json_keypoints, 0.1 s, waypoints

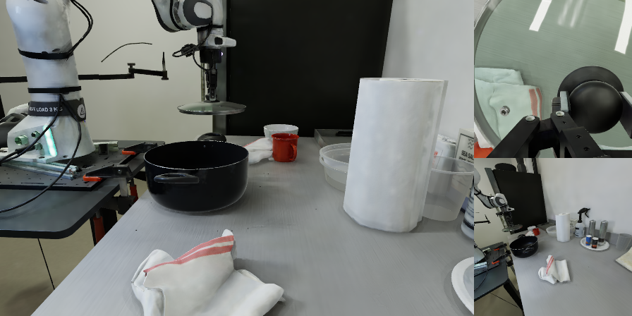R 340 356 194, 0 -2 -100, -27 96 -2, 45. Camera 504 -753 308, -6 95 -29, 100 7 0
{"arm": {"points": [340.4, 358.3, 313.9, 348.9, 324.6, 194.5, 331.4, 387.6, 193.4]}}

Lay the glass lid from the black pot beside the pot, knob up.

{"arm": {"points": [351.8, 423.4, 246.2, 355.1, 412.2, 126.1, 348.5, 436.5, 126.3]}}
